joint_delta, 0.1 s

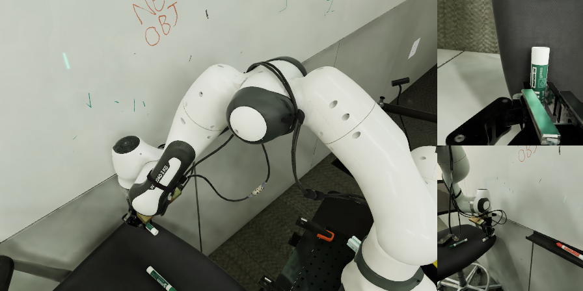R joints 4 54 9 -97 -15 151 27, 629 140 -97, 0 0 -100, 10 100 0, 18. Camera 52 539 894, 42 -58 -70, -81 -59 0

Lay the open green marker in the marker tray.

R493435509461504477496482
